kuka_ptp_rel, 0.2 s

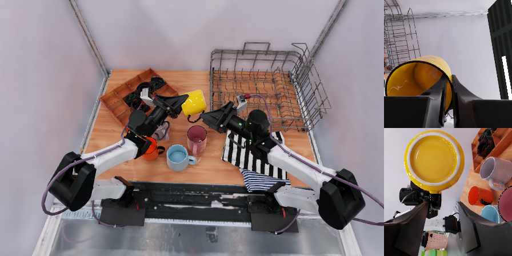R joints 37 64 35 28 -19 70, 247 -16 275, 57 82 -2, 26 -20 -94, 49. L joints -31 69 30 55 7 -94, 301 60 327, 76 -59 26, -18 20 96, 8. Camera -199 11 928, 52 3 -85, 4 -100 -1

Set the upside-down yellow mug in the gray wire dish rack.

R: PTP_REL {A1 0.77, A2 2.03, A3 1.44, A4 0.21, A5 0.62, A6 0.59}
R: GRIP(48.4)
L: GRIP(0.0)
